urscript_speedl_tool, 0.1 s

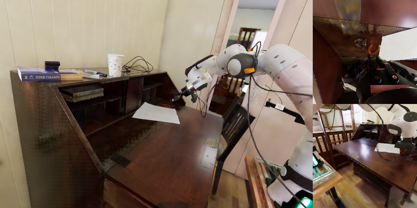R 182 359 1161, -65 72 24, -35 0 -94, 26. Camera 417, 5 33 94, 99 -15 0

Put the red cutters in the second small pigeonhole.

speedl(in_tool([-0.002, -0.005, 0.001, 0.00, 0.00, 0.00]), a=5)
rq_move(179)
